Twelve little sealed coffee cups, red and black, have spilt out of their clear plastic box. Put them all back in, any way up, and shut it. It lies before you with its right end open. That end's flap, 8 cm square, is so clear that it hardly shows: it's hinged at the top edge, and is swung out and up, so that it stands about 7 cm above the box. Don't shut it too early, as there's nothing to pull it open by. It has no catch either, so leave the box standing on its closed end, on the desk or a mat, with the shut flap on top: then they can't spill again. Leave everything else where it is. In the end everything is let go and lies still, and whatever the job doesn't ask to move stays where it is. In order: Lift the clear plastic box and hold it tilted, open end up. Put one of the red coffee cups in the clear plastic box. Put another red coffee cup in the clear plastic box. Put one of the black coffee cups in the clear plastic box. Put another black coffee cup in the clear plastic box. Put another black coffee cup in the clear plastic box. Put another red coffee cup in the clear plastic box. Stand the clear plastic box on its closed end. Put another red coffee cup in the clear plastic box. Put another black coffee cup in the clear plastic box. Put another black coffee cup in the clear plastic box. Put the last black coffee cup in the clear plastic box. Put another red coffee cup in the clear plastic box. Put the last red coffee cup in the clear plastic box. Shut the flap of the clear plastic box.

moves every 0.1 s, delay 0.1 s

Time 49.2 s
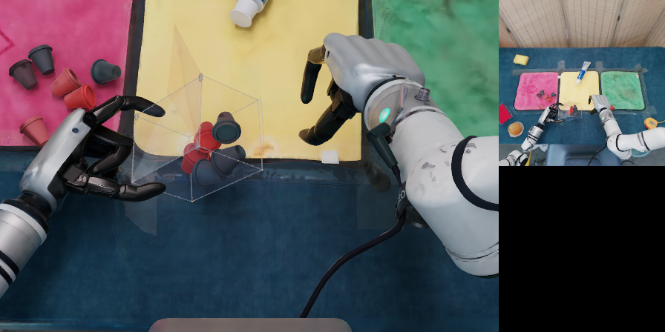C565 R517681347441581494502509600038e581594306 L475691340599484506494500600081e409634273

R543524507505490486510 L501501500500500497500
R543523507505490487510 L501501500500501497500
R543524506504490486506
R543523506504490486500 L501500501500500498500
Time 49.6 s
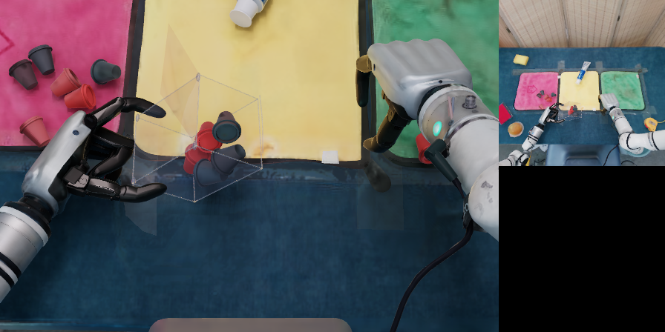C565 R534690350459591493488502599045e588594302 L474691340598481505495500600081e410636273

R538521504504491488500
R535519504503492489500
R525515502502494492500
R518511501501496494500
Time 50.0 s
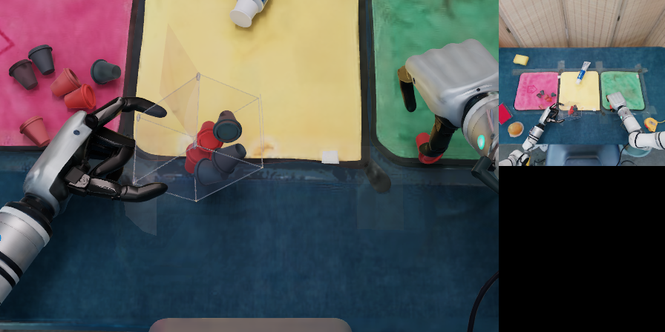C565 R548697353474596494477500597045e591595300 L475691340598480505494500600081e411636273

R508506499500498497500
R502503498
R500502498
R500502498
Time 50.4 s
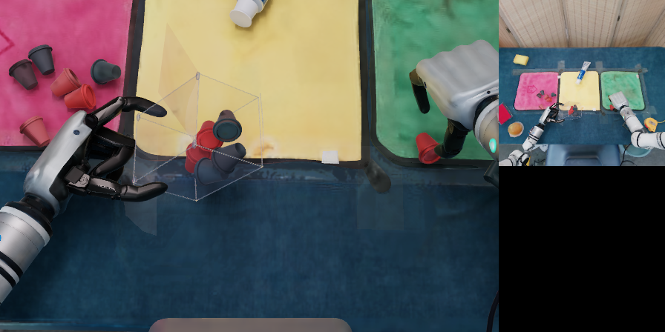C565 R550699353477597494476500597045e592596300 L475691340598479506494500600081e411636273

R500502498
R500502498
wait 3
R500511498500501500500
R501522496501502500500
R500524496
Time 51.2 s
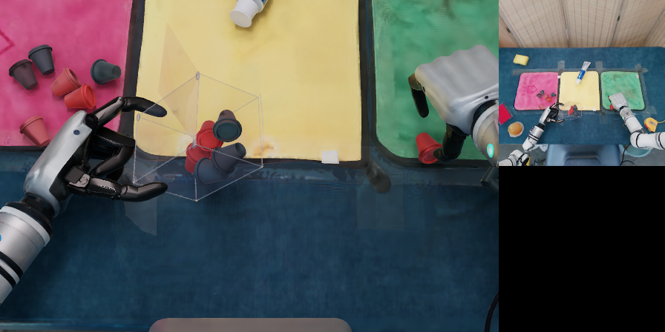C565 R550703352477597495477500597045e591599299 L475691340598479506494500600081e411636273

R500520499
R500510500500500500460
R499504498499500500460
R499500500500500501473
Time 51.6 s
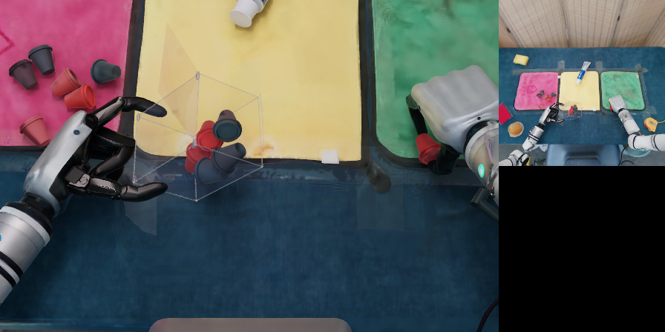C565 R550708352477597495477500597032e590605298 L475691340598479506494500600081e411636273

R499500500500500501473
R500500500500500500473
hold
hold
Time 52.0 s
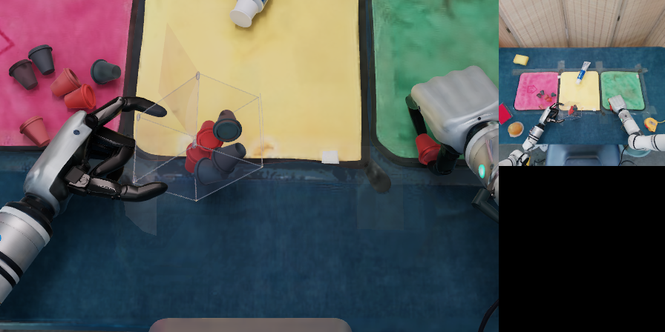C565 R550708352476597495477499597032e590604298 L475691340598479506494500600081e411636273

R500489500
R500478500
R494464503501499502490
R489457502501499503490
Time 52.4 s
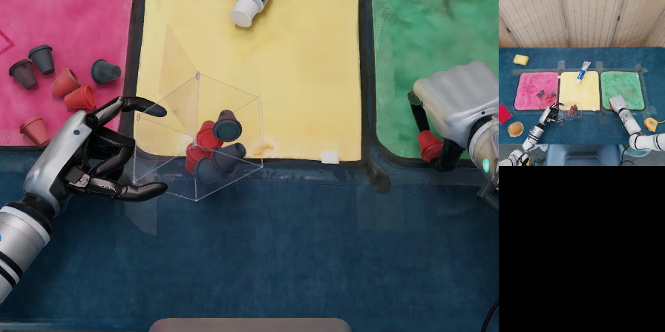C565 R549701351475597494477500597032e591599299 L475691340598479506494500600081e411636273

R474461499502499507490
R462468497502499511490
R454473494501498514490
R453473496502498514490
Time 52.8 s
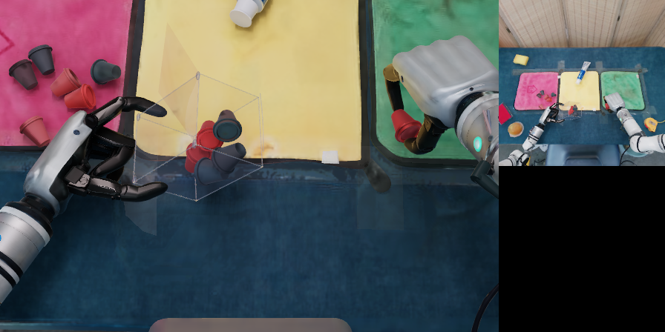C565 R535687349462592494476496597032e591593300 L475691340598479506494500600081e411636273

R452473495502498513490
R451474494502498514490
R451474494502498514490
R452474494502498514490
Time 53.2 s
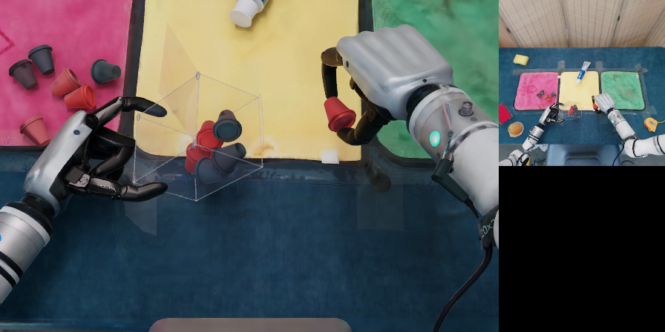C565 R516677346445583495475489596032e589595302 L475691340598479506494500600081e411636273

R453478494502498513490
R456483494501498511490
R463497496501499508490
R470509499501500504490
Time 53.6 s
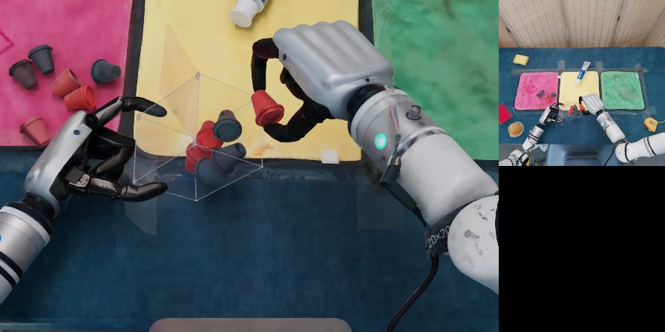C565 R498671344433574495475484595032e583601304 L475691340598479506494500600081e411636273

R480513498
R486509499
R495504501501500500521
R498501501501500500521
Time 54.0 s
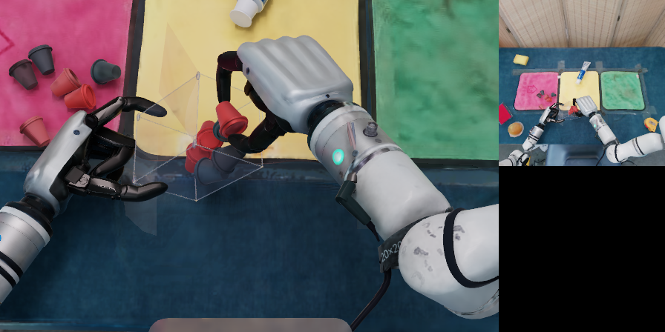C565 R492676343432573495475484596032e578607305 L475691340598479506494500600081e411636273

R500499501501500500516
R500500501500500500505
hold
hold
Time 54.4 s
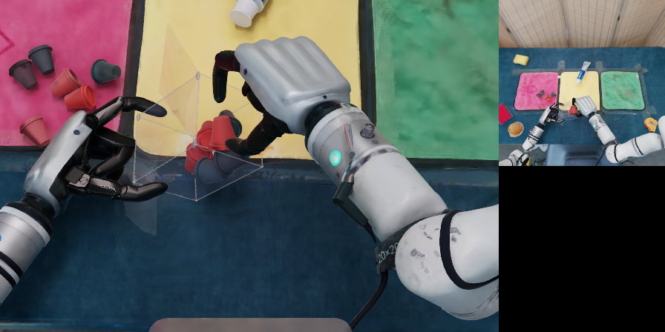C565 R492676343432573495475484596042e578606304 L475691340598479506494500600081e411636273

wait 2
R507491501
R514483501500500501500
R519486500498501507500
R520492498497502512500
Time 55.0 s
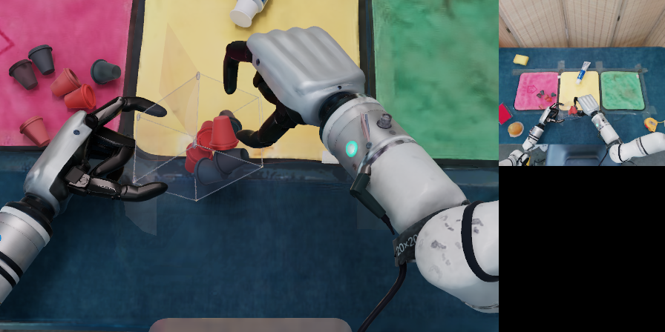C565 R496670344428569495477483596042e584605302 L475691340598479506494500600081e411636273

R522505495495502517540
R520512493494502522540
R523518492494503522536 L505497498
R520518491494503523522 L511493496500501499500
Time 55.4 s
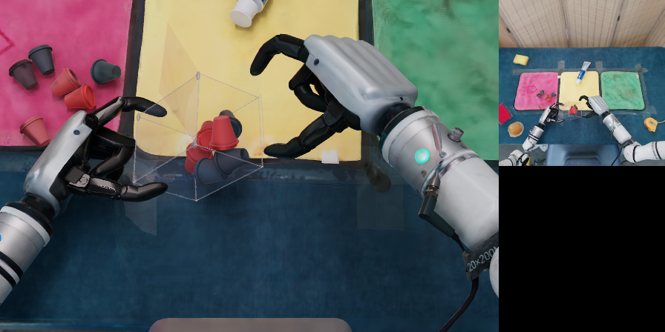C565 R504672343410542494486486598087e596611291 L476691340598480505495500600081e411636273

R519519491494503522510 L518487495500502499500
R519519491495502521500 L522484494500502500500
R518517491495502522500 L524482493500502499500
R518516492495503522500 L521484494499502499500
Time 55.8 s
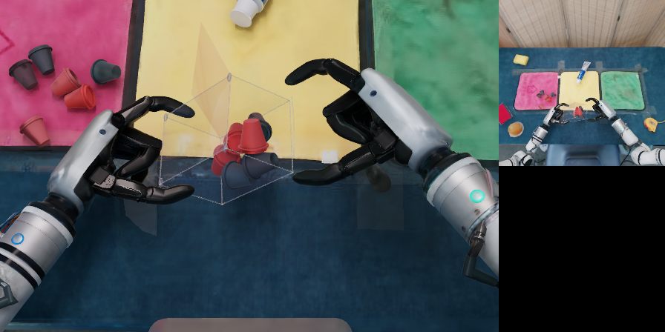C565 R513678340400507496495493600095e598623280 L485685337598479502498500600081e409634274

R515515492496502520500 L515488497
R513513492497502518500 L510491498500501500500
R508509494498502513500 L504496499
R504507495498501509500 L501498501
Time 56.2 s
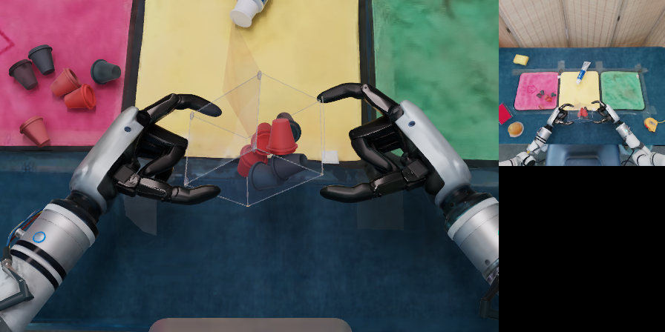C565 R519683338402480500500499600095e592633275 L490681335598478500500500600081e407633274

R502503497499500505500
R500502498
hold
hold
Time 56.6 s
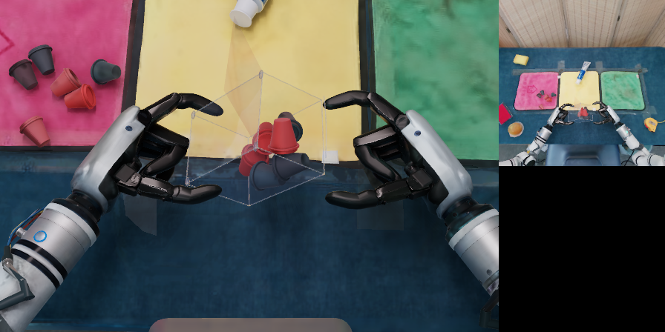C565 R519683338403476500500500600095e589636274 L490681336598479500500500600081e407633274

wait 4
R490498499
R479496499
R473493500
R473492501
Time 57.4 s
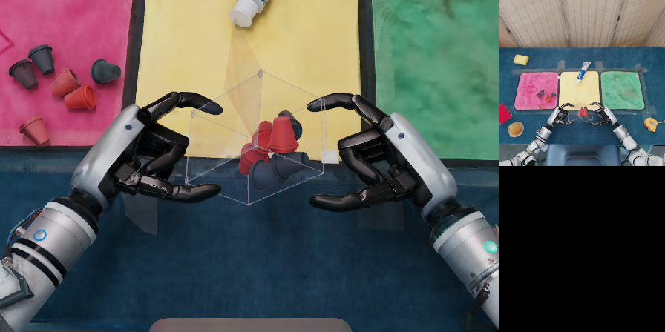C565 R512682337403476500500499600095e588636274 L490681336598479500500500600081e407633274

R479493502
R484495502
R493497502500501500472
R497498501500500501472
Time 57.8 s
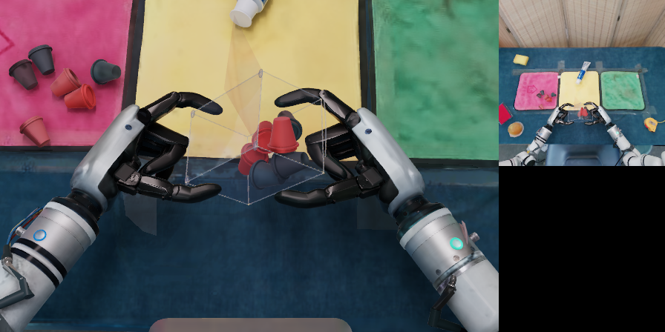C565 R506680337403476500500499600086e587636275 L490681336598479500500500600081e407633274

R500499501500500501489
R499500500500500500494
R499500500500500500494
R499500500500500500494
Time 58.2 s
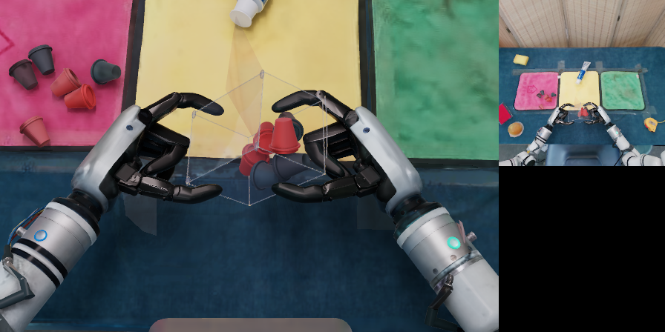C565 R506680337403475501501500600082e587637275 L490681336598479500500500600081e407633274

R499500500500500500504
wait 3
L499500500500500499525
L499500500500500499525
L489501499500500500513
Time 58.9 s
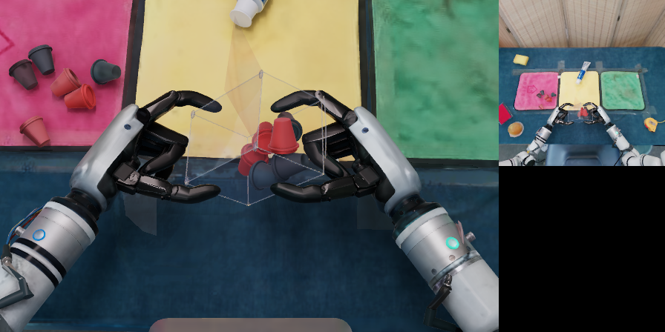C565 R506680337403475501501500600082e587637275 L489681336598478501499500600094e407632274

L479502498500501501505
R502499502500500496500 L468505501502502506500
R502500504500500493500 L465506503505504510500
R506499509499501489500 L470507505508508516500
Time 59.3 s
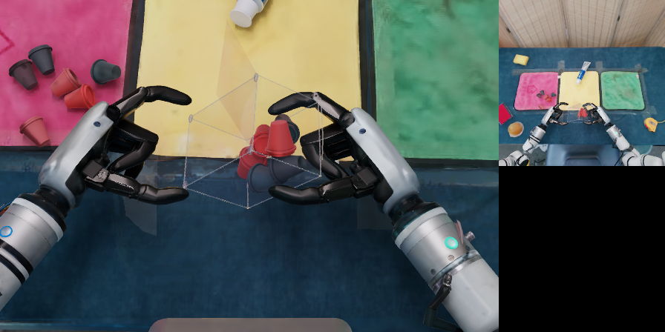C565 R506681337402481500500499600081e589634276 L478682337599484498501497600095e403628276

R506500511498502484500 L477508507510510521500
R507499514498502482500 L481509508510510523500
R507499514498502481500 L480510508510510523500
R507498514498503481500 L480509508510510522500
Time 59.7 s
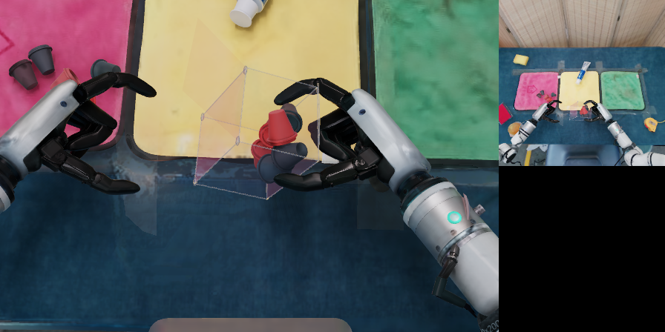C565 R508682342400510502502499600081e595627279 L469685341597517485517485597095e399619280

R507498513497503481500 L479510508510510523500
R506498513497502481500 L479510508510510523500
R506498514497502482500 L480509508509510522500
R506497515498503481500 L480510508509510522460
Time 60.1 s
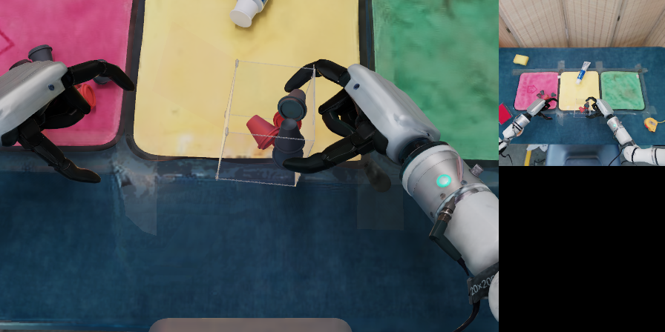C565 R510683346408539503504501600081e596618286 L460689345583551478536479591095e397611285

R505498514498503480500 L479510508510510522460
R504498514498503481500 L479509507510510523469
R505498514499503480500 L478509508510510523488
R505498514499502480500 L480509508509510522500
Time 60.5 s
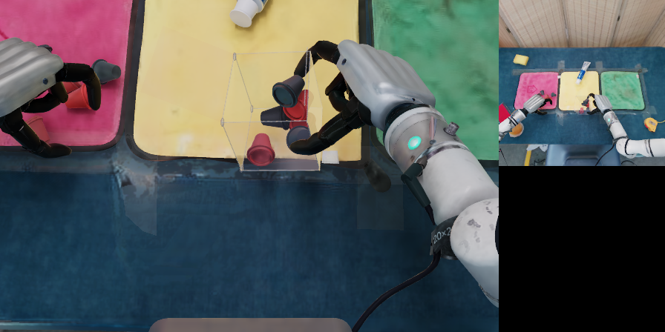C565 R513684351425566505507501600081e588610298 L451693349559578479555481581044e397604288

R504498513499502481500 L479510507509509522500
R504498512499502484500 L480510507509509522500
R503498510500502486500 L480509508509509522500
R502499508500501490500 L482507508508508519500
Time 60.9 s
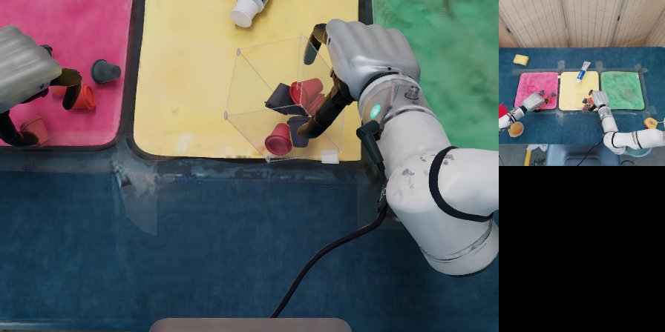C565 R515684355444582505509500600082e577604306 L441697353527595486571491570044e397599290

R501499506500501493500 L483507506507507517500
R501499504500501496500 L488506504506505513500
R500499502 L493504503503504508500
L496503500501502504500
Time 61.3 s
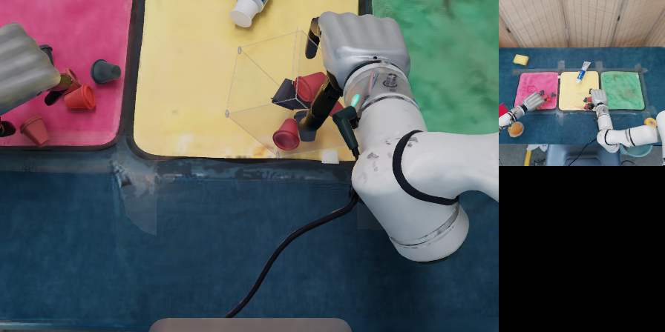C565 R515683357449586505509500600082e572602308 L436699355508599493577499564044e397597290

R501499502 L497502499
R501499502 L499501498
R501499502 L498501499
L498502499
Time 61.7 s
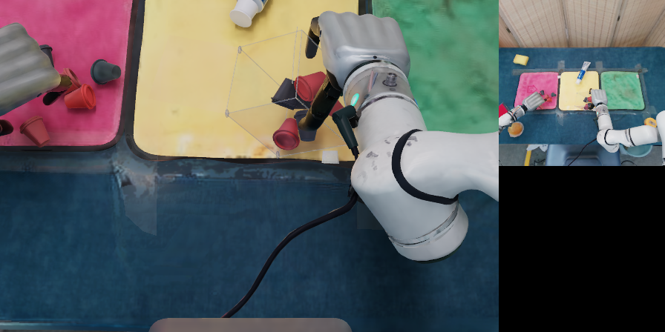C565 R515683357449586505510500600082e572602308 L436699355506600494578499563044e397597290

L498502499
L499501499
hold
hold
